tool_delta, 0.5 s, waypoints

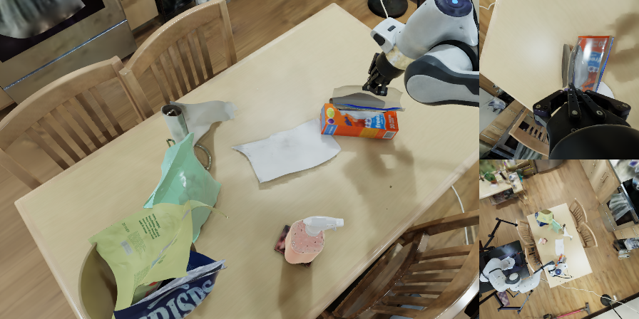R 360 781 628, -12 97 19, -9 18 -98, 0. Camera 918, 0 89 45, 100 0 0

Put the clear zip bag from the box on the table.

R499506499498499499499
